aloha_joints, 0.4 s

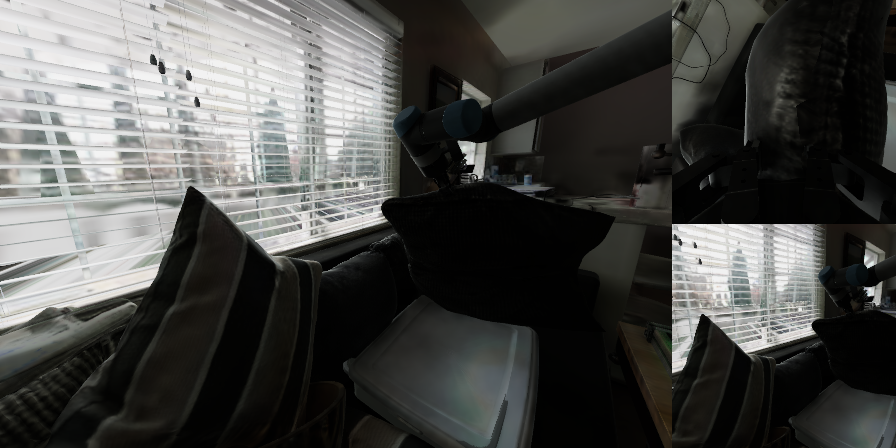R joints -194 -76 93 -103 -136 146, 540 -180 752, -22 -68 -70, -43 71 -56, 29. Camera 305 622 826, 66 -72 -21, -74 -67 -3
[-3.389, -1.324, 1.620, -1.803, -2.368, 2.553, 0.34]

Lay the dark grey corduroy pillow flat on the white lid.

[-3.174, -1.412, 1.858, -1.871, -2.583, 3.035, 0.00]
